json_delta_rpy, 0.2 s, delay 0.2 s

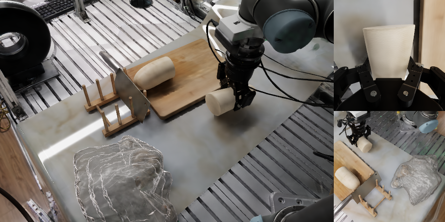R 415 -122 50, 0 0 -100, 97 -24 0, 69. Camera 138 395 709, 44 -41 -80, -65 -76 3

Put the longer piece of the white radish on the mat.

{"arm": {"position": {"x": 0.0, "y": -0.5, "z": -3.6}, "rotation": {"roll": 0.1, "pitch": 0.1, "yaw": 0.0}, "grip": 0.34}}
